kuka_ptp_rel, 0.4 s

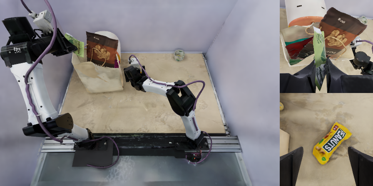R joints 46 124 90 -1 37 18, 459 40 95, 88 6 -47, 10 -99 7, 87. L joints 17 89 122 -64 33 -6, 369 321 428, 84 -30 -45, -14 -92 36, 14. Camera -108 12 857, 48 0 -88, 0 -100 0

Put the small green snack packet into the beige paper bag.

R: PTP_REL {A1 1.92, A2 4.92, A3 -1.45, A4 6.83, A5 7.74, A6 4.59}
R: GRIP(86.6)
L: PTP_REL {A1 -1.52, A2 7.77, A3 11.12, A4 -3.63, A5 -7.18, A6 4.87}
L: GRIP(11.8)
